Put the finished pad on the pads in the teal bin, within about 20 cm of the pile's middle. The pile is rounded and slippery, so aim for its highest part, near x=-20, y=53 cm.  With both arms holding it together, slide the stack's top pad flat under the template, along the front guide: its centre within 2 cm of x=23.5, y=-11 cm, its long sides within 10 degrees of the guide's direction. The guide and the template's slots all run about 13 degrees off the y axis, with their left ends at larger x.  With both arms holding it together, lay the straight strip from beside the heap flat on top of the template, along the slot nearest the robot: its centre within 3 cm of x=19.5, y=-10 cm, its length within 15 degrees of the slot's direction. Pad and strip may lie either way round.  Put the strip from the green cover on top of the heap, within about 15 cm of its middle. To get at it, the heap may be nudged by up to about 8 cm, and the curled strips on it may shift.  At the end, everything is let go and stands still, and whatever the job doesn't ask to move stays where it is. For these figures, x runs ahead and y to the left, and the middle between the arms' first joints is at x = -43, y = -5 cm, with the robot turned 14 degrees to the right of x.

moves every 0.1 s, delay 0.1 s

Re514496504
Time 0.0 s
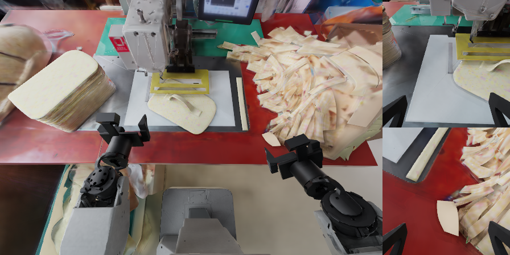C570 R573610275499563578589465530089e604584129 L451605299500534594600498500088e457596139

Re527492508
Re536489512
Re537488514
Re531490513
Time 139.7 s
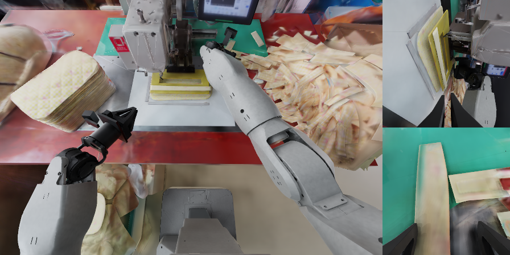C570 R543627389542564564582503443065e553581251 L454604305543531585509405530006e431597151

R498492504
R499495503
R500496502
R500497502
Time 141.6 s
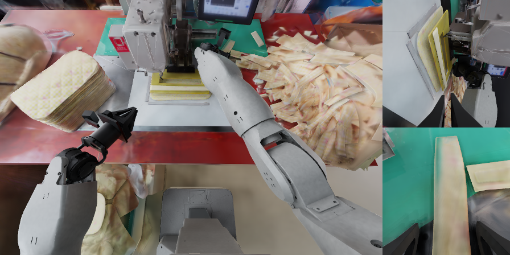C570 R537628389539564566584505447057e549581250 L454604305543531585509405530006e431597151

R501503499500500500488
R501502498499500500485
R501502499499500500492
R501502499499500500495
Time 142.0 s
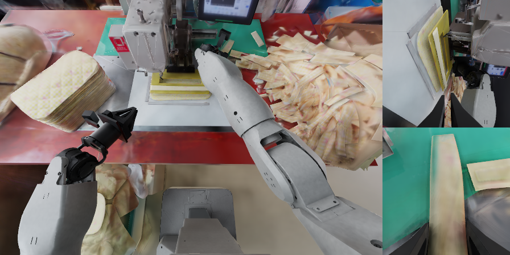C570 R537629389538564567584505447040e549581250 L454604305543531585509405530006e431597151

R501502499
R501501499
R501501499500500500490
hold
R500502499
R500502499500500500504
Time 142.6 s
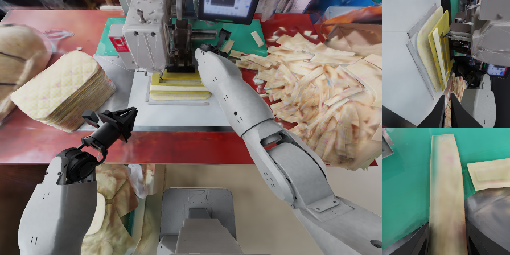C570 R537629389538564567585505447040e549581250 L454604305543531585509405530006e431597151

hold
R500499500500500500490
R500498500
R501493501500500500504
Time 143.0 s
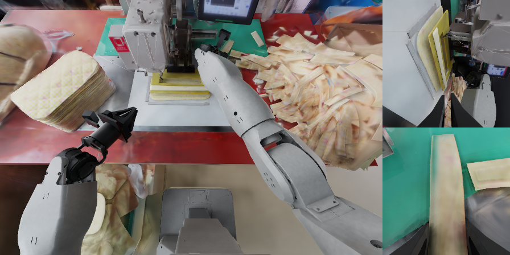C570 R537629389538564567585505447040e549581250 L454604305543531585509405530006e431597151

R501488502
R501486502500500500490
R501487502e495499499
R501492502500500500504e495499499
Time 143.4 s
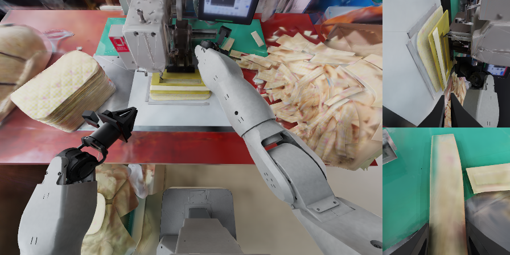C570 R537625389538565566584505447040e549582250 L454604305543531585509405530006e431597151

R499498501
R495500499500499500490
R496500500
R498500500500500500504
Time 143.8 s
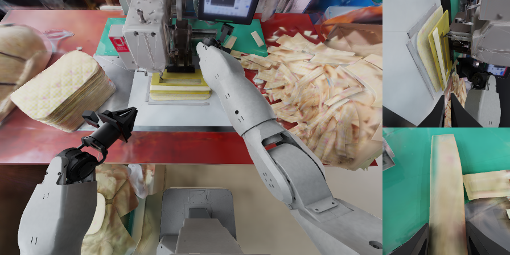C570 R538624389539564566584504446040e549581250 L454604305543531585509405530006e431597151

R498499500
R498499501500500500490
R499499501
R499499500500500500504
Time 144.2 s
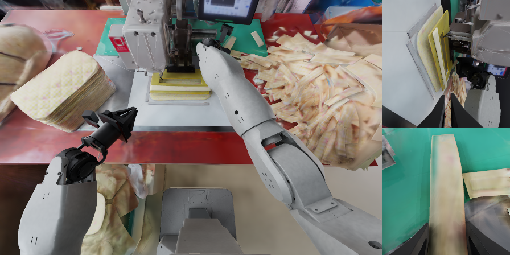C570 R538624389539565566584504446040e549582250 L454604305543531585509405530006e431597151

hold
R500500500500500500490
hold
R500500500500500500504
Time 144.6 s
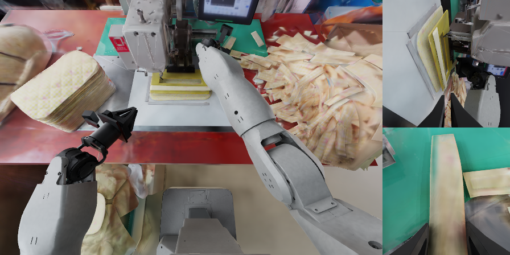C570 R538624389539565566584504446040e549582250 L454604305543531585509405530006e431597151

R503500497500499500500
R506500494500498500490
R510496484500494500490
R518497474500492500504
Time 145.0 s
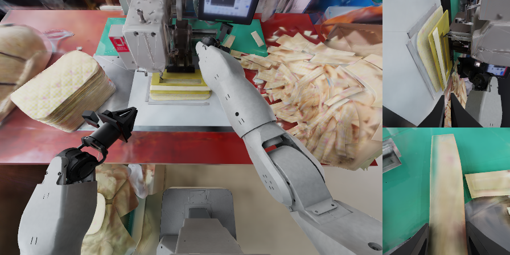C570 R537621388535564568587505450040e552585245 L454604305543531585509405530006e431597151

R520491462500489499500
R517485455499487499490e524532450
R510477450500484499490e522530447
R504473447500483500504
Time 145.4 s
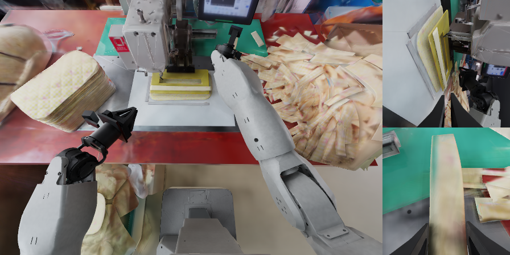C570 R543614373524564573594504465040e563595231 L454604305543531585509405530006e431597151

R503471445500483500500
R516473447500486499490
R524474450500490499490
R525474451500492499504e528509461
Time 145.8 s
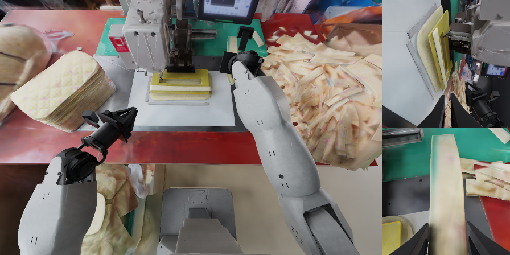C570 R544602352507564577599505487040e574601214 L454604305543531585509405530006e431597151

R524474452500493499500e536505465
R521474452500493500490
R526479462500493499490
R535483471500495497504e567486485
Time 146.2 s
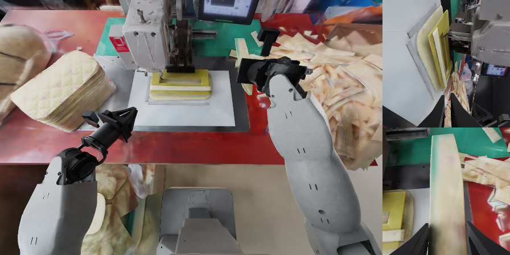C570 R551591334498564577600507497040e592601203 L454604305543531585509405530006e431597151

R535485476500496497500e561483486
R537486479500496498490e559481486
R540488483501496498490
R541490486501497498504
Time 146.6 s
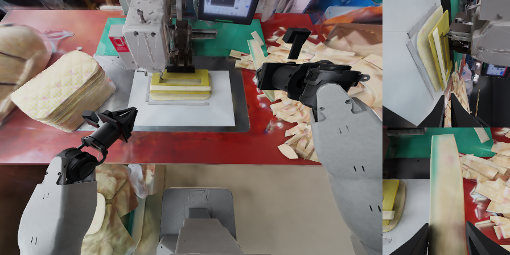C570 R562586327494564577600506503040e610596198 L454604305543531585509405530006e431597151

R527497491e546476492
R523497490499497499490e551470493
R528494489499495500490
R544486489501497498504e559456484
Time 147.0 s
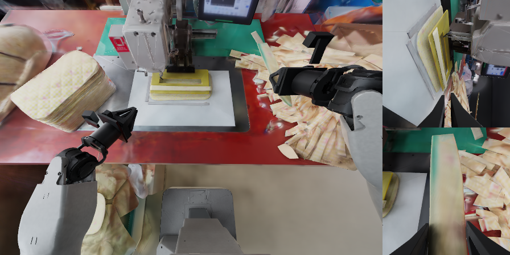C570 R571584323489565576599507509040e627586194 L454604305543531585509405530006e431597151

R533493492e550460490
R525499489499497499490e549456488
R533495489501497499490
R543494489501498498504e550444479
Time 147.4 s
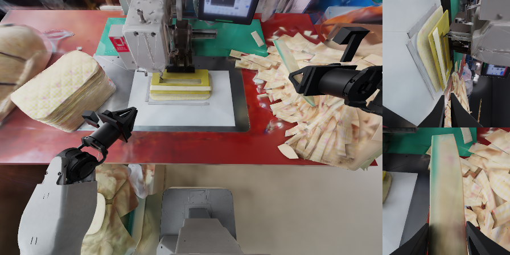C570 R582581320487563576599507511040e644572189 L454604305543531585509405530006e431597151

R531499492e539451488
R527504492499498499490e535451488
R536501494
R543504493500499498504
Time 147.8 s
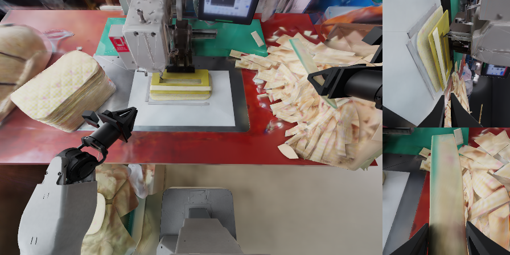C570 R595579318487562577599506513040e656556183 L454604305543531585509405530006e431597151

R528506494
R527508493500499499490e514472485
R529507494e511476483
R527505495500500499504e508481486
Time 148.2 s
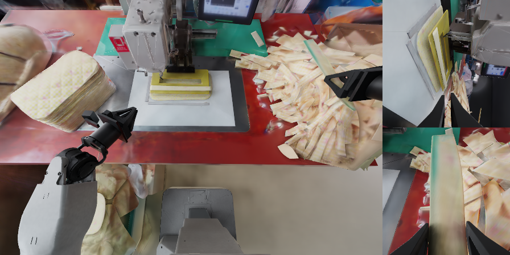C570 R604579316485562577599506514040e662546177 L454604305543531585509405530006e431597151

R530506495
R519507495500500499490
R511507496
R518507495500499500504
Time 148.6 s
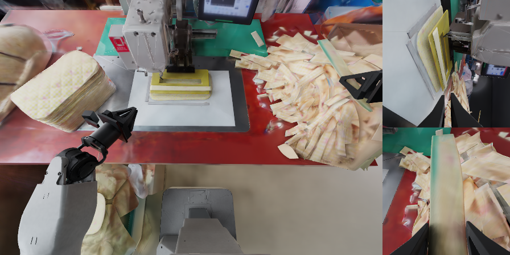C570 R613580315486561578599504515040e663541171 L454604305543531585509405530006e431597151

R531502496
R543505495501501500490
R537515492
R529519491499500500504
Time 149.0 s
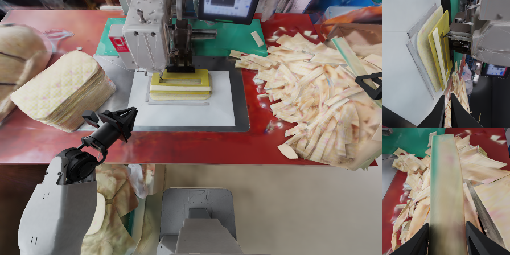C570 R626582313485560579599504515040e663541167 L454604305543531585509405530006e431597151

R517517495
R509514499501500500490e495509496
R502512500e495510498
R501506502501500501504
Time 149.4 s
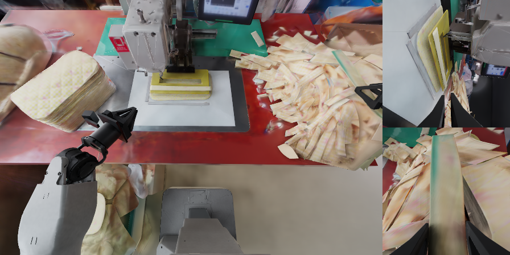C570 R630587312485560579599504516040e662542164 L454604305543531585509405530006e431597151

R501503501500500500514
R501503500499500499509
R501502500499500499505
R503502500
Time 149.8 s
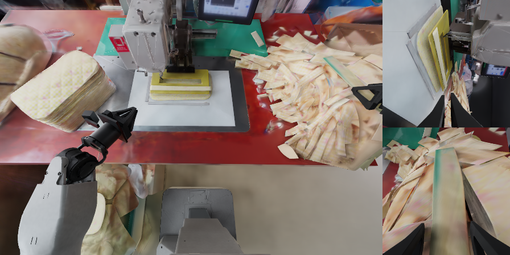C570 R629587312484559579599505516049e661544164 L454604305543531585509405530006e431597151

R503502500
R502502500
R502498499500500499514
R502494498500500500514
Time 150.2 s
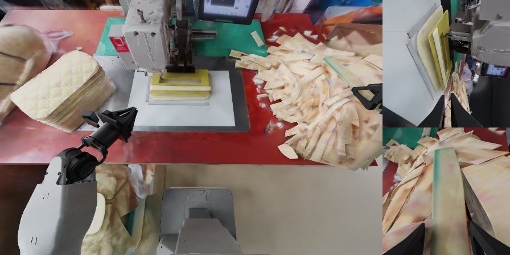C570 R629587312484559579599505516053e661544163 L454604305543531585509405530006e431597151

R501484496500501500509
R501476494
R497473487e492509485
R496475482e490511480
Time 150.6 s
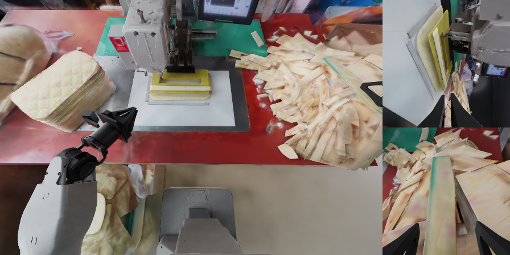C570 R631578311486560579599503515061e660545160 L454604305543531585509405530006e431597151

R497480475
R497484470
R497491476
R497498485
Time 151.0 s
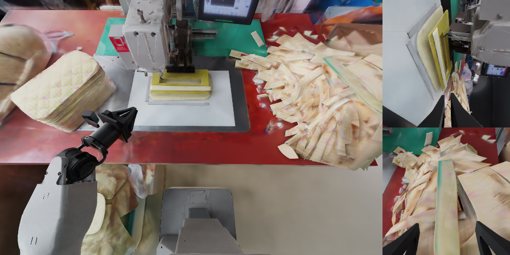C570 R630570302486559580599504515061e656548153 L454604305543531585509405530006e431597151

R498499491e493508491
R499495493e493508493
R499495496
R499497499
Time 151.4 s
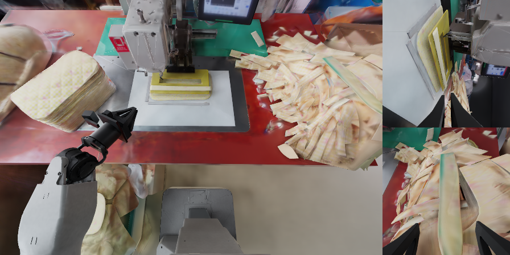C570 R630571298486560579599505515061e654550149 L454604305543531585509405530006e431597151

R499497500
R499497501
R499497501
R499497501
R499498500
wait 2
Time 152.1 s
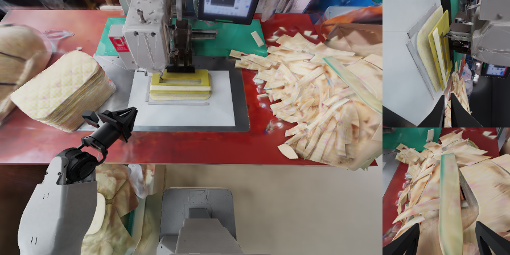C570 R630571298485560579599505515061e653550149 L454604305543531585509405530006e431597151

hold
hold
hold
hold
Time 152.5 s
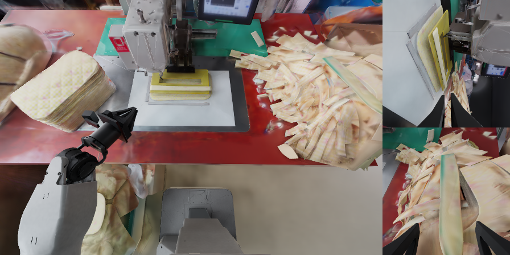C570 R630571298485560579599505515061e653550149 L454604305543531585509405530006e431597151

hold
hold
hold
hold
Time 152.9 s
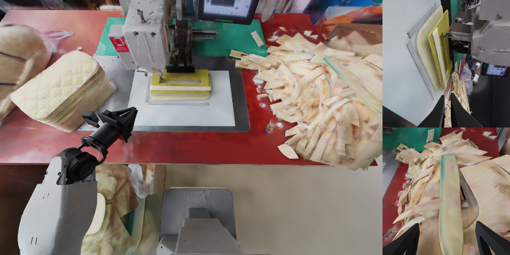C570 R630571298485560579599505515061e653550149 L454604305543531585509405530006e431597151

hold
hold
hold
hold
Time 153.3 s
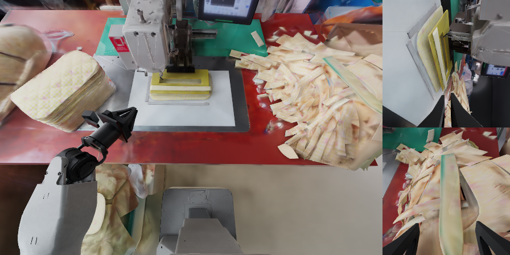C570 R630571298485560579599505515061e653550149 L454604305543531585509405530006e431597151

done
